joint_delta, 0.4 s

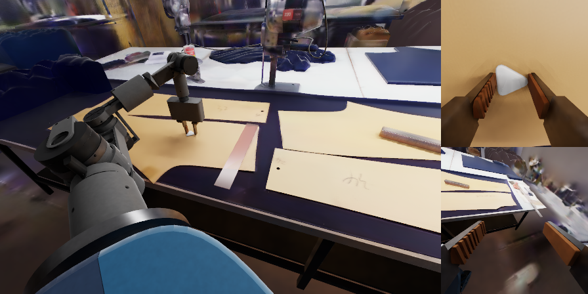R joints 82 1 -110 94 101 3, 337 -488 393, 90 0 -44, 14 -95 29, 68. L joints -18 7 -77 -88 102 -30, 346 698 21, 0 0 -100, 60 -80 0, 35. Base. Head 54 42. Camera 81 44 486, 41 66 -63, 81 -58 -8

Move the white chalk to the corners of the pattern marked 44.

L496500500500503500498 B500500500 E499500
